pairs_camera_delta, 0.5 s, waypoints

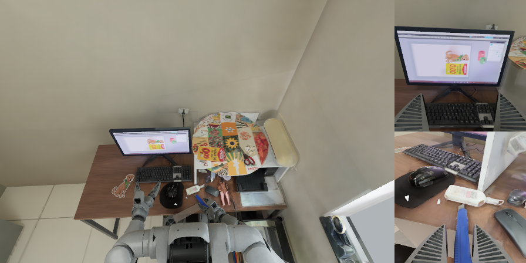R 35 502 1341, -49 -6 87, 77 -49 40, 46. L -290 309 1132, -1 -49 87, 100 -4 -1, 119. Camera 1398, -1 -63 -77

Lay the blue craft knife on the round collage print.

R: position x=-3 y=+4 z=+23 rotation rx=+0.8 ry=+0.0 rz=+0.1 grip=-36 | L: grip=-1
